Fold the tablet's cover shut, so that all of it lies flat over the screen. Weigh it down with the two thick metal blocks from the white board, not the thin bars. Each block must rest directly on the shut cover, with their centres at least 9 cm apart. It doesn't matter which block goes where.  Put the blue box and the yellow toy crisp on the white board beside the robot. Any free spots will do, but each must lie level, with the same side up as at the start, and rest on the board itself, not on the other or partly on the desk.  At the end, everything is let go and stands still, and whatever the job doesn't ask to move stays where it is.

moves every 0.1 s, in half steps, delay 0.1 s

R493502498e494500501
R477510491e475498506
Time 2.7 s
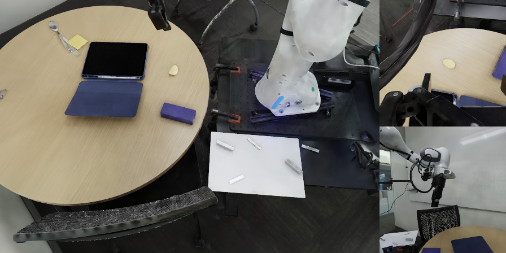C563 R485626400526593526507525403088e581526379

R450522479499502502500e445498509
R416540467e409500514
R384558454501506504500e369504511
R359580444505508503500e334514501
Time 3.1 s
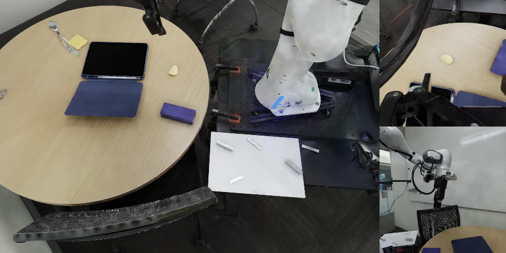C563 R478630397524594525507524403088e573527380

R342602435509510502500e307530485
R331624430515510503500e291550462
R328644427520508505500e287572438
R330656426529506507500e295594412
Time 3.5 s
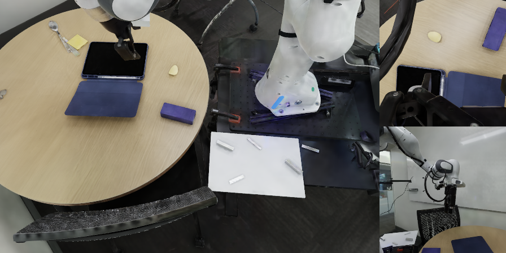C563 R457646385523594526502527404088e550531377

R336660427534504512500e314612389
R344658427539500515500e340628374
R355650430540498519500e366636366
R368636433540494521500e396640367
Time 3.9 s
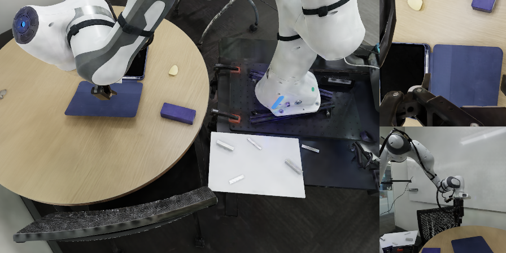C563 R438670372518590539499540408088e528545363

R382620438537490524500e425634376
R398598446532488523500e447622391
R418572458528490520500e467600413
R436544474520492516500e480572441
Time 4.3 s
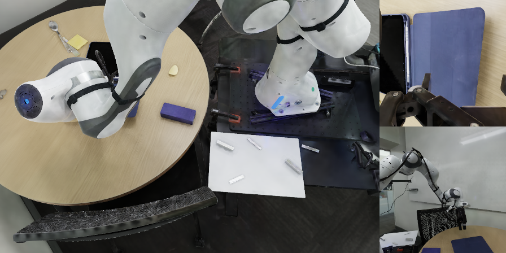C563 R427686362508586551499551414088e518559348

R453518491513494511500e488544468
R464502505508496508500
R474492511506498507500
R480492511505500505500
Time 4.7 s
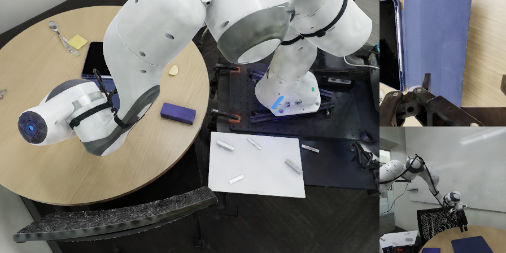C563 R422691359503583556498556417088e516567342

R485494508505500505500
R489496505
R493498504
R495500503
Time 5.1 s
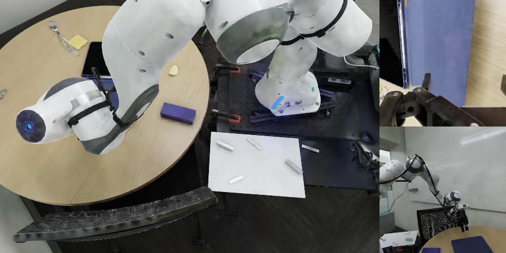C563 R421690360502583556498556418088e516567342

hold
hold
hold
hold
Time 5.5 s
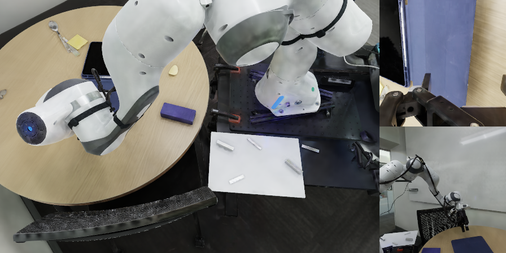C563 R420690360502582558497558418088e516567342

hold
hold
R500512502500500498460
R499526504500500498460
R499542506500500498460
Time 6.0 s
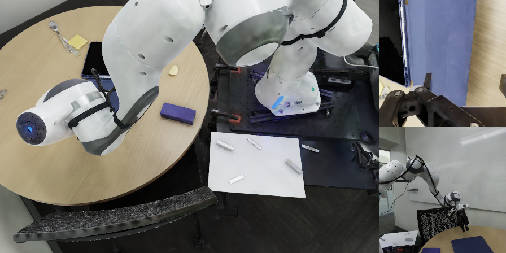C563 R420690360502582558497558419076e515568341

R498554509498500499460
R497560515498500500469
R496560519498500500478
R496544526496502501487
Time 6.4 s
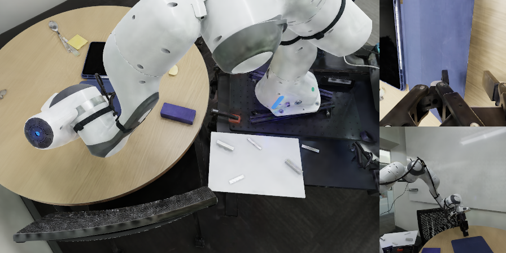C563 R421698362501581559498559419039e514571341

R497528530
R496512536
R498502542
R501492531496500499465
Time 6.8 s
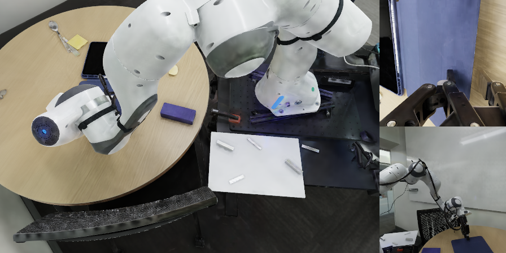C563 R420701366501581559497559419035e512574341

R507486519495498497465
R511474512495498497468
R513462511495498497477
R514450517495498495486
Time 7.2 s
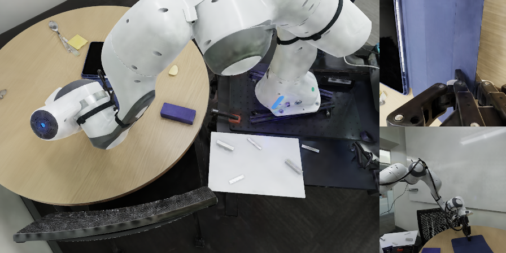C563 R418700370501581559496559419009e512573343

R518440516495498495495
R520432514495498495500
R522426515495498495500
R523408534490498494500
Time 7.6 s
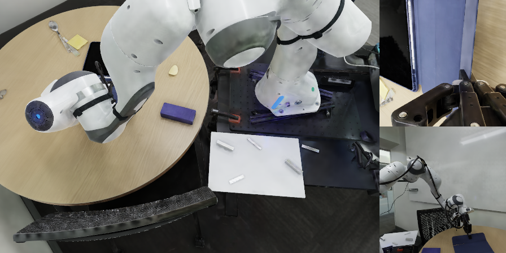C563 R418694372501581559495559419003e513569344

R524394550486496495497
R526394564476496495497
R528400571468496495497
R528418571458496496497
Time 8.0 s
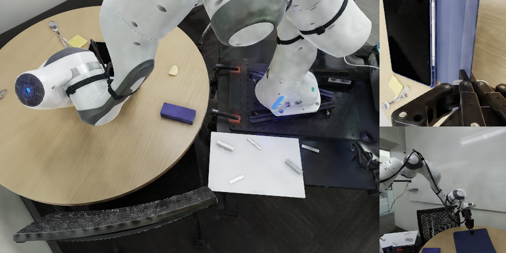C563 R417681380501583556495556418003e516561349

R528434565452496497497
R529448559446496499497
R530456555444496499497
R528466530454496499497
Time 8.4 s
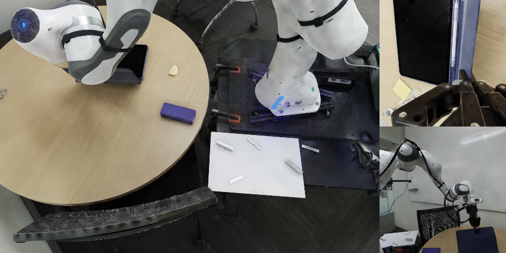C563 R418672395502591541495541409003e519551362

R526470533457496500497
R523472536455496503497
R517472535457496502497
R515474552456496505497
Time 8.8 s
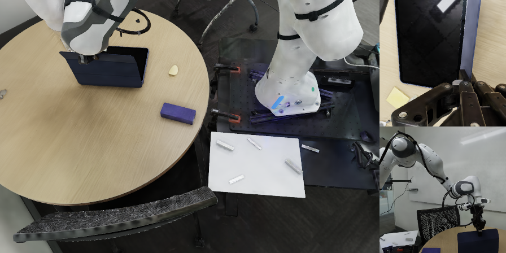C563 R420670405503597524495524403003e520548372

R514476565456496505497
R511478561458496504497
R508484568458496504497
R502488567456496505497
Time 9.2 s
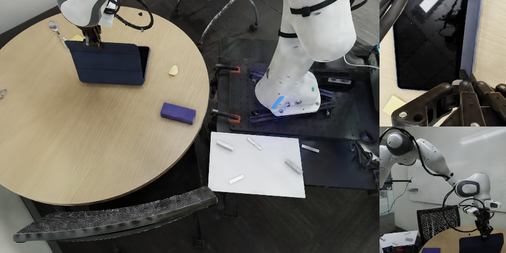C563 R422671418502600504496504400003e520547383

R497492563458498504497
R491506566460498504497
R486518567460498506497
R482524560462496505497
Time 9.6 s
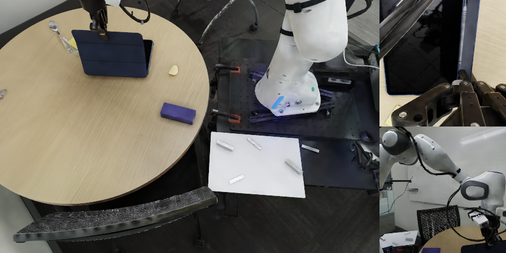C563 R425672430502599486495487401003e518550393

R481538558462496505497
R479548557462498505497
R479552548465498507497
R477564543463498507497
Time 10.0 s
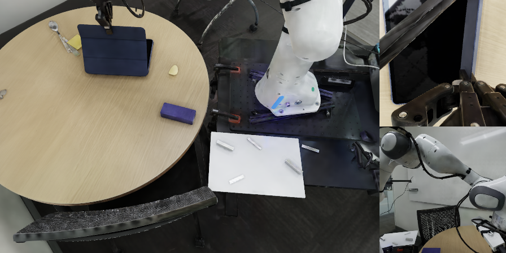C563 R425677440501596474495474404003e514557402

R477568534463498507497
R476568527465498507497
R476552510471498507497
R475546498475498506497
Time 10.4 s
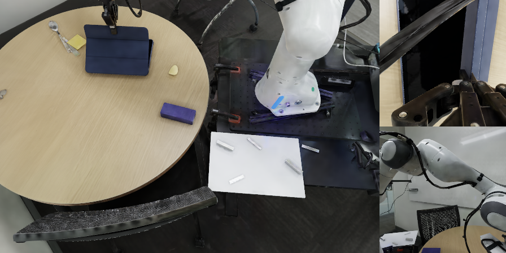C563 R426688450501592461495461408003e510569413

R474536488477498506497
R473530482477498506497
R473524482479498507497
R476518485482500509497
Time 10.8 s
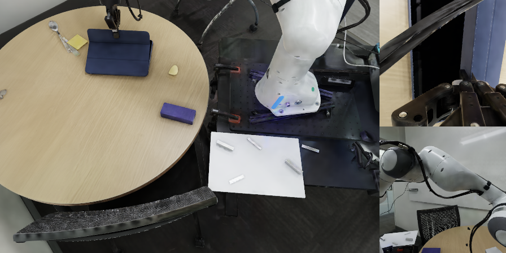C563 R426694451502590456495456410003e509576417

R476514487482500509497
R478508487482500509497
R478506487482500509497
R478506487483500508497
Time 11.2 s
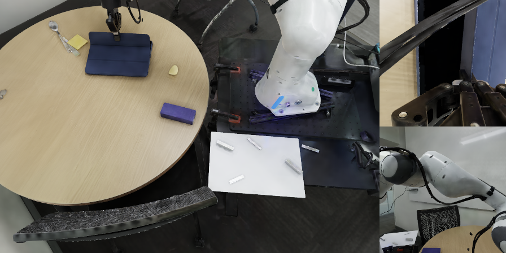C563 R425699452502588453496453412003e508582420

R478502485483500508497
R478498485485500508497
R477492483488500509497
R477488483488500509497
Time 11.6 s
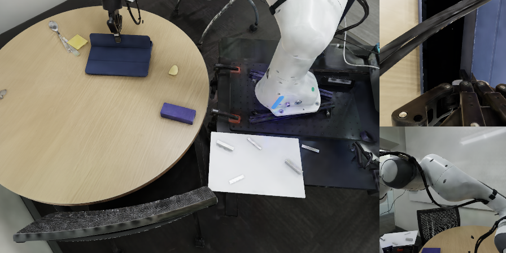C563 R425701452502587451495451413003e507584421

R477484483490500509497
R479484482490500509497
R480486486490502509497
R486488491493502506497
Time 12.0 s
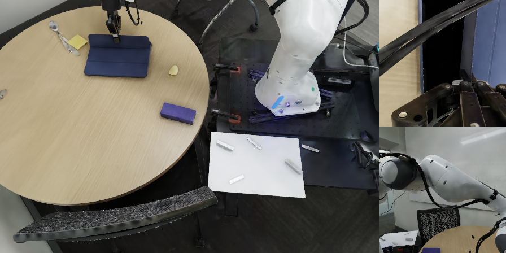C563 R424700451501586449497449414003e507585421

R493492498
R499496502
hold
hold
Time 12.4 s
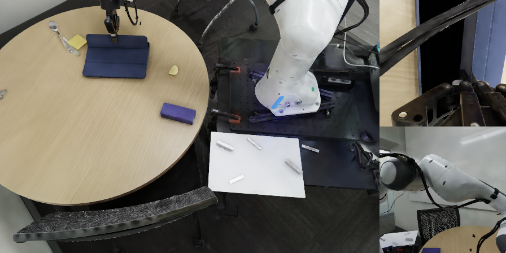C563 R423699450499584446497446416003e508585422

hold
R500502502502500500540
R500504502502500500540
R505514530515500501540
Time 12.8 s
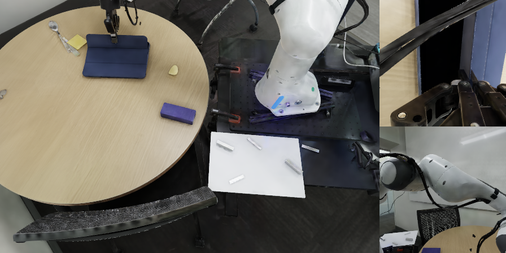C563 R422699450498584446497446416010e508585422

R512524551524500498531
R518532566530502497522
R527532559530500495513
R530536548539498492505
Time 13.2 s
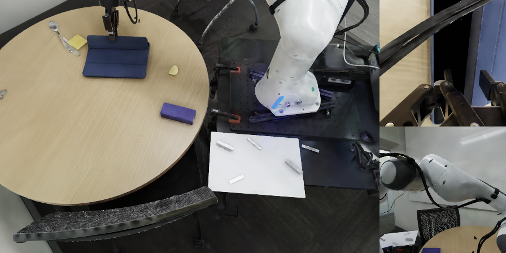C563 R420700457495588453496453412045e507585421

R530536538549496490500
R529534528559496488500
R531524519563498487500
R535512510561500489500
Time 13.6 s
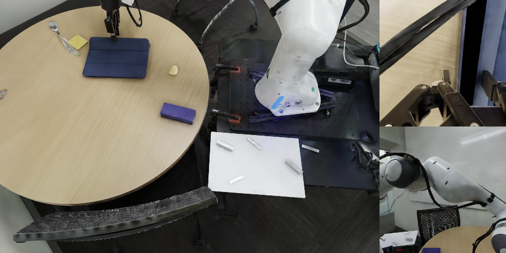C563 R420706462495596471497471404045e505584417

R539506507559500490500
R545504506541500492500
R545504508527500491500
R546508510515502492500
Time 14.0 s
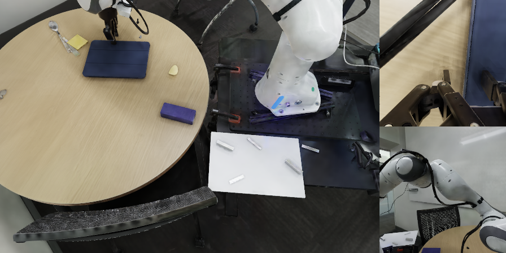C563 R419708462497600496497496400045e502580406

R546514511509502494500
R544514512508502492500
R544514512508500492500
R544514512508500492500
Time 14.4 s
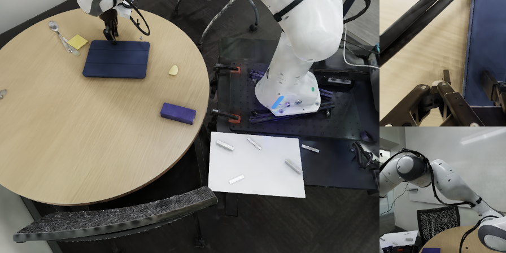C563 R419708462497600496496496400045e502580405

R544514512508500492500
R544514512508500492500
R544514512508500492500
R541514509506500492500
R539514507506500492500
R536514504505500495500
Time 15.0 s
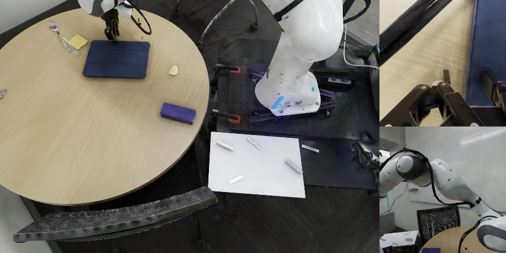C563 R420708463498600498496498400045e502579405

R532514503505500495500
R529514501503500495500
R525514500
R520514499
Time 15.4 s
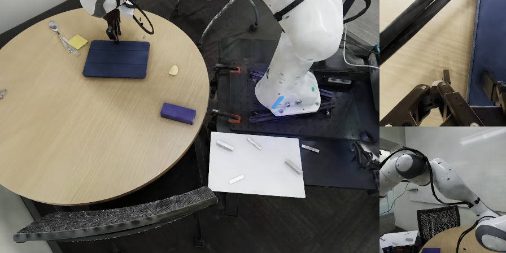C563 R422708464498600500496500400045e502578404

R516514498
R514514499
R512514497
R512514497
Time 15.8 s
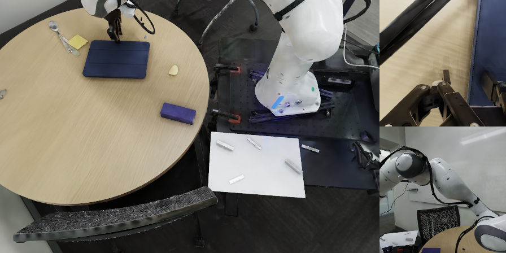C563 R423708464499600500496500400045e503577404

R512514497
R512514497
R512514497
R512514497
R510514498
R510514498
R510514498
R510514498
R520490491
R529466483499502496500
R548458468499506494509
R500500500500500500509
R500500500500500500506
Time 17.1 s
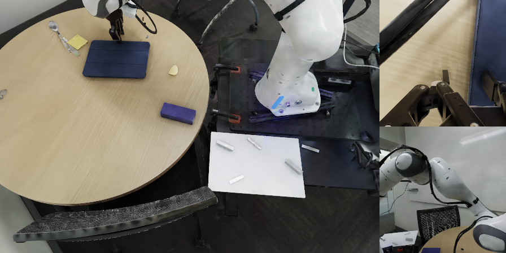C563 R426708463501600501496501400051e503576404

R479496505
R479496505
R479478505
R479458505
R493434496
R504412485499502502500
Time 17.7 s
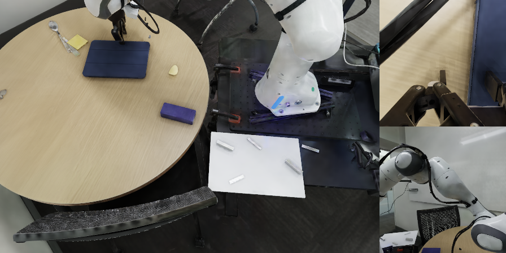C563 R428708464502600501496501400054e503574403

R526414463498506500508
R545424442496510499508
R561446428495512497512
R568462424495514495505
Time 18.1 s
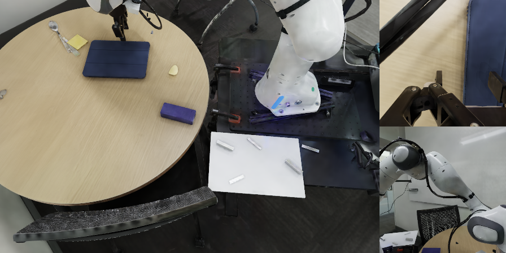C563 R432702461503600501493502400062e506568400

R568472426497514497509
R567474430498514499505
R566474433498514499510
R564472433498516499505
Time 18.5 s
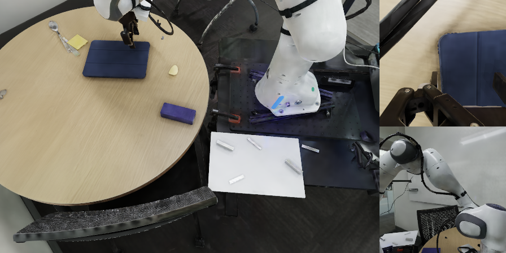C563 R444702451508600500487501401073e509561395

R562470433498516499505
R560470434498516500500
R558472434498514500500
R558472434496514501500
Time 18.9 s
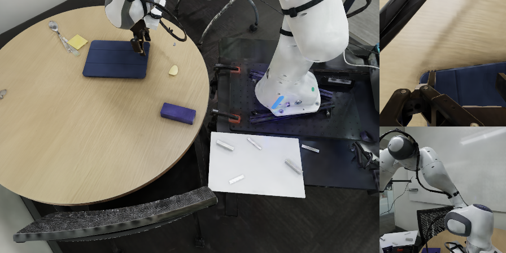C563 R456703443512599499480501402078e513555391

R556472435496516501500
R554472435496516501500
R532470453497512503500
R524470455497512505500
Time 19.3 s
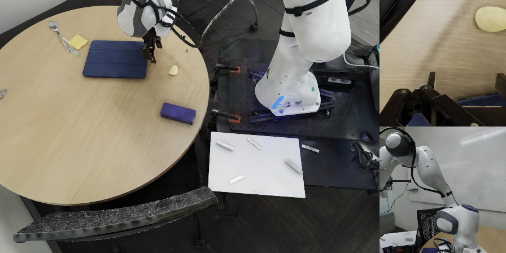C563 R468704434516599497475501403078e516551388

R519472460497512505500
R517472461497512505500
R505472470497510505500
R500472473498508507500
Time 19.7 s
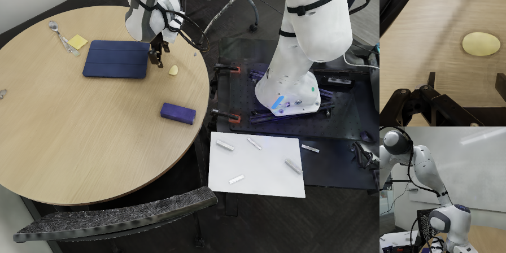C563 R476705429518598496471501404078e519548386

R494472477498508507500
R492474477498508509500
R490474478498506509500
R488474478498506509500
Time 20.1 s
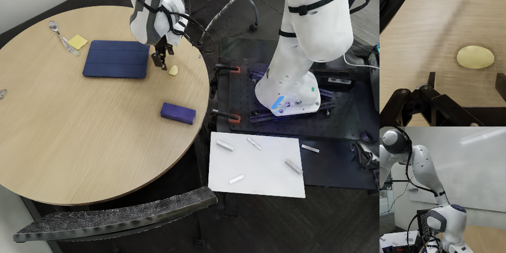C563 R479705426518598496470502405078e520547386

R487474479496506509500
R485474479496506509500
R483474481496508509500
R477474483496508509500
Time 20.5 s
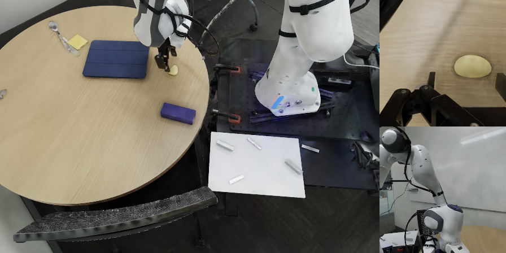C563 R482705425519598496470502405078e522546385

R472474486496506509500
R468474487496506509500
R467474490496506509500
R467474490496506509500
